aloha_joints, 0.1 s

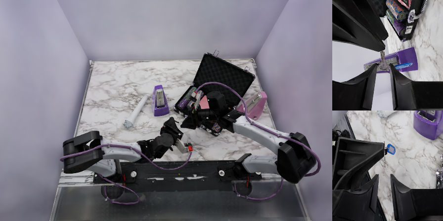R joints 34 71 41 -5 -38 7, 207 -32 152, 18 87 -45, 78 -41 -47, 22. L joints -75 78 25 32 -38 76, 219 21 147, 78 -55 -29, -25 15 -96, 24. Camera -171 60 941, 50 -1 -87, -2 -100 0
[-1.301, 1.355, 0.438, 0.560, -0.656, 1.319, 0.29, 0.586, 1.242, 0.707, -0.079, -0.660, 0.127, 0.26]

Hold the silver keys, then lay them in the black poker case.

[-1.302, 1.355, 0.438, 0.557, -0.656, 1.319, 0.00, 0.586, 1.242, 0.707, -0.079, -0.660, 0.127, 0.27]
